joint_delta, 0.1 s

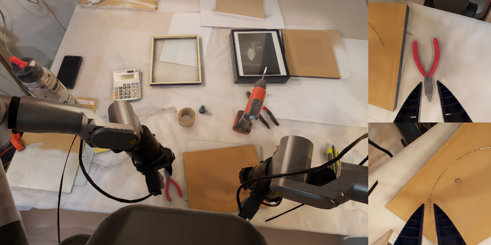R joints -84 -86 93 -137 98 -64 14, 227 -235 32, -7 4 -100, 53 85 -1, 16. L joints 83 162 76 -113 -66 -44 6, 252 49 23, -26 -33 -91, -44 88 -19, 26. Camera 135 -27 752, 40 4 -92, 9 -100 0

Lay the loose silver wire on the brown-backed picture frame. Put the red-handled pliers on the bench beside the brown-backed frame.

R465448472478440479475501 L483426521473540475517501
